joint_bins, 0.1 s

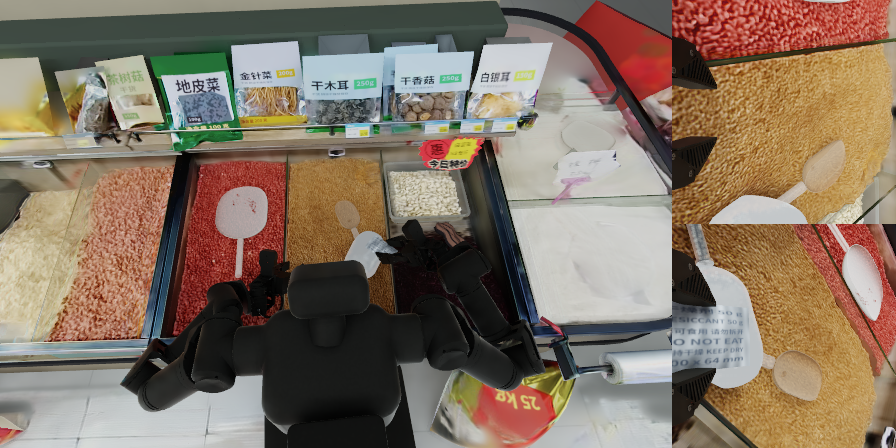R joints 20 -43 -15 -140 -33 61 33, 392 -208 125, 47 56 -68, 72 -69 -8, 59. L joints 10 49 -17 -143 76 46 45, 362 103 102, 64 -32 -70, -33 -94 13, 46. Camera -195 -9 1281, 52 -3 -85, -8 -100 -1

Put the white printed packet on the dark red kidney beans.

136 128 114 128 127 136 131 43 118 120 118 129 136 138 132 109
